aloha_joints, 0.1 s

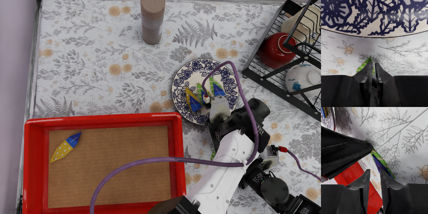R joints 51 90 24 25 9 99, 223 -12 23, 59 49 -65, -50 -40 -76, 18. L joints -45 128 100 -61 1 -60, 273 -5 15, -1 -1 -100, 29 -96 1, 6. Camera 294 213 723, 13 -5 -99, 2 -100 5
[-0.780, 2.235, 1.742, -1.072, 0.019, -1.055, 0.06, 0.888, 1.568, 0.426, 0.435, 0.151, 1.724, 0.20]

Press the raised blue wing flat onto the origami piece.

[-0.760, 2.164, 1.776, -1.264, -0.021, -1.115, 0.50, 0.886, 1.554, 0.440, 0.306, 0.147, 1.704, 0.19]
